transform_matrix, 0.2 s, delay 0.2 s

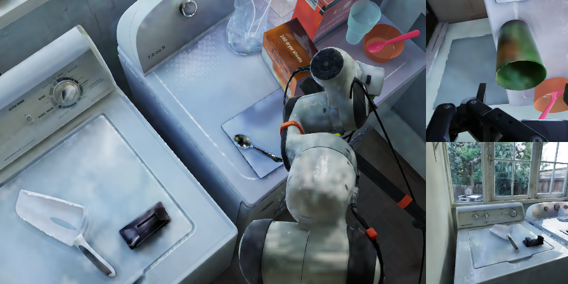R 367 -683 135, -14 -51 -85, 96 -27 0, 84. Camera 216 -5 1295, 25 -24 -94, -68 -73 0
matrix: 0.225 0.964 -0.141 0.367 0.819 -0.266 -0.509 -0.683 -0.529 -0.001 -0.849 0.135; gripper: 0.084

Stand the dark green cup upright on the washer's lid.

matrix: 0.226 0.964 -0.141 0.365 0.818 -0.267 -0.510 -0.706 -0.529 0.000 -0.849 0.101
